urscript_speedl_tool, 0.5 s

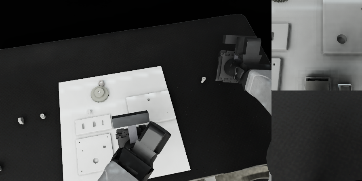R 309 733 432, 5 76 64, 100 0 -7, 31. L -10 721 163, -13 81 57, 98 2 19, 29. Camera 763, 0 89 46, 100 0 0

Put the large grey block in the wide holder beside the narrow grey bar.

speedl(in_tool([0.001, 0.000, 0.001, 0.00, 0.00, 0.00]), a=5) # right
rq_move(148) # right
speedl(in_tool([0.004, 0.002, 0.000, 0.00, 0.01, -0.01]), a=5) # left
rq_move(255) # left
